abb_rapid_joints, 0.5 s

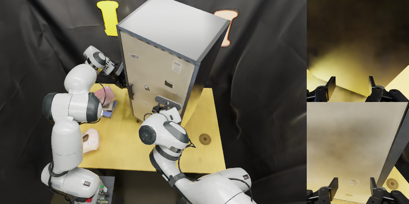R joints 17 -48 34 -152 -24 127 80, 343 -107 569, 68 -30 -67, -41 -91 -1, 63. L joints -14 30 16 -92 -52 99 123, 629 143 402, -18 -70 -70, -97 23 2, 63. Camera -132 -26 1382, 54 1 -84, 3 -100 1
T_ROB_R: MoveAbsJ [16.7,-48.4,34.1,-152.2,-23.6,126.7,80.5], vmax, fine, tool0;
T_ROB_R: g_MoveTo 62.5;
T_ROB_L: MoveAbsJ [-13.8,30.3,16.1,-91.6,-52.3,99.2,123.0], vmax, fine, tool0;
T_ROB_L: g_MoveTo 63.5;

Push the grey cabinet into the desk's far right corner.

T_ROB_R: MoveAbsJ [13.8,-44.2,34.0,-150.6,-24.6,129.1,80.0], vmax, fine, tool0;
T_ROB_L: MoveAbsJ [-14.5,28.7,15.3,-93.9,-53.5,100.6,123.8], vmax, fine, tool0;
T_ROB_L: g_MoveTo 63.1;
